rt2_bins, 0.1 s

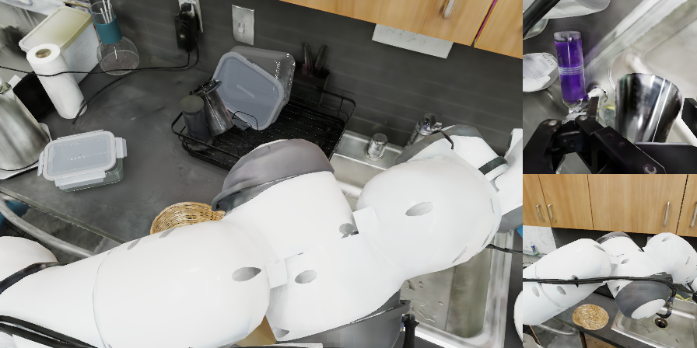R 625 -579 287, 37 -20 -91, -65 64 -41, 80. Camera 28 -276 1016, 54 22 -82, 37 -93 0

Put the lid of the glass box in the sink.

0 121 134 144 128 128 127 27
